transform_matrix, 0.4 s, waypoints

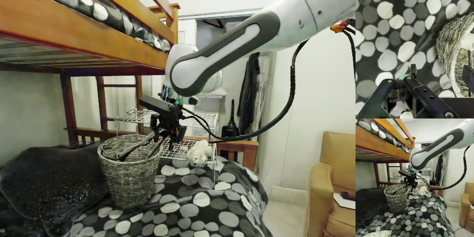R 610 262 326, 22 12 -97, 87 43 24, 67. Camera 66 525 547, 84 -50 -20, -51 -86 1
matrix: -0.445 0.869 0.216 0.610 0.896 0.430 0.116 0.262 0.008 0.245 -0.970 0.326; gripper: 0.067

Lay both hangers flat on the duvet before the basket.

matrix: 0.020 0.948 0.318 0.759 0.994 -0.055 0.099 0.306 0.111 0.314 -0.943 0.342; gripper: 0.061
